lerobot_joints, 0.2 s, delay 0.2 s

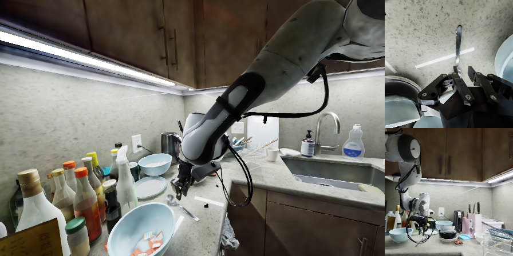R joints 1 31 13 -111 0 155 2, 661 175 223, 20 15 -97, -20 97 12, 31. Camera 260 403 572, 79 -59 -15, -60 -80 -5
{"j1.pos": 0.7, "j2.pos": 31.1, "j3.pos": 13.5, "j4.pos": -110.7, "j5.pos": -0.4, "j6.pos": 154.7, "j7.pos": 1.9, "grip.pos": 35}

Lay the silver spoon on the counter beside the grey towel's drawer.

{"j1.pos": 0.8, "j2.pos": 31.6, "j3.pos": 13.1, "j4.pos": -110.1, "j5.pos": -1.4, "j6.pos": 155.4, "j7.pos": 1.5, "grip.pos": 36}
